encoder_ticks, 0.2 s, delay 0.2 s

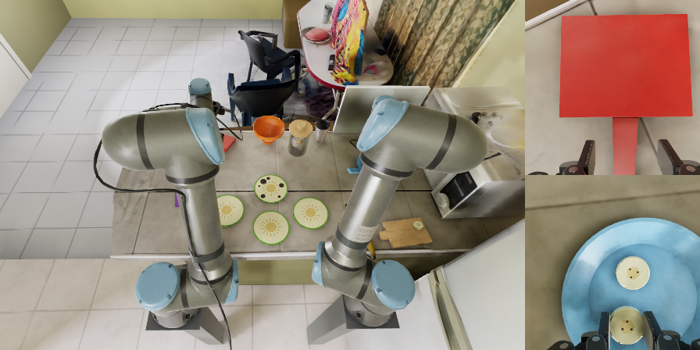R joints 67 -66 110 -138 -98 72, 561 -435 33, -2 -17 -98, -100 8 0, 32. L joints -83 -116 -101 -54 91 30, 610 250 61, 1 0 -100, -40 -92 0, 56. Camera -191 47 997, 57 -2 -82, -1 -100 1
2816,1302,3304,476,931,2865,32,1104,728,900,1438,3087,2392,56

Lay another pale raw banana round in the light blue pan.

2816,1308,3306,468,931,2865,32,1104,728,900,1438,3087,2392,56
